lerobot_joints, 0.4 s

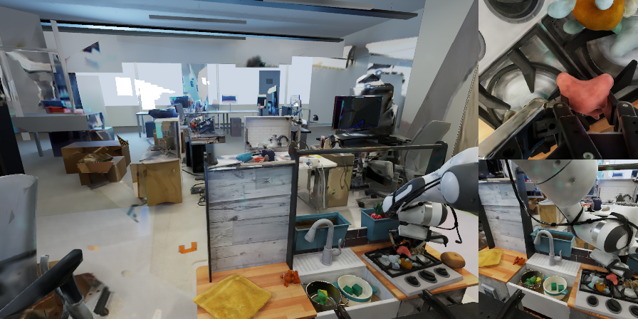R joints -24 80 -7 -58 9 145 -2, 681 -366 50, 12 -7 -99, 51 86 0, 39. Camera -41 463 711, 95 -13 -28, -14 -99 0
{"j1.pos": -24.1, "j2.pos": 79.6, "j3.pos": -6.8, "j4.pos": -57.7, "j5.pos": 9.2, "j6.pos": 145.3, "j7.pos": -1.7, "grip.pos": 43}

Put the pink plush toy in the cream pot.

{"j1.pos": -21.5, "j2.pos": 62.4, "j3.pos": -6.5, "j4.pos": -79.5, "j5.pos": 8.7, "j6.pos": 148.5, "j7.pos": -4.9, "grip.pos": 0}
